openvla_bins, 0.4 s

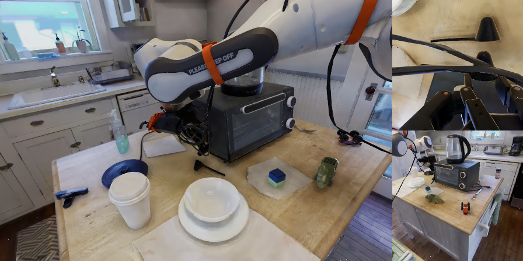R 26 49 637, 46 73 50, -67 -8 74, 35. Camera 418, -5 -88 -47

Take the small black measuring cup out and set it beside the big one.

113 131 120 126 93 111 1
